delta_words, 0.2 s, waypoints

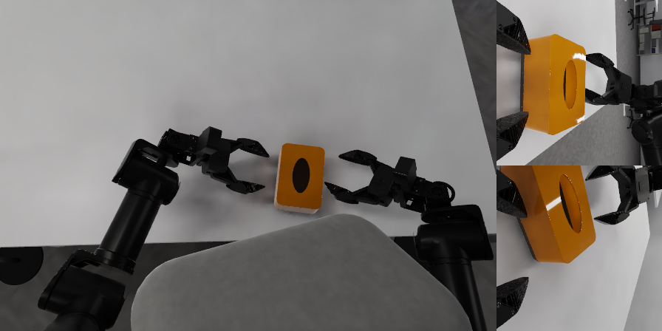R 220 842 249, -75 49 44, 51 0 86, 81. L 46 820 236, 90 42 -13, -14 1 -99, 77. Camera 885, 0 96 29, 100 0 0

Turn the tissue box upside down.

R right 1 near 1 tipaway 0 close 1 L right 21 down 21 near 3 tipaway 0 close 1
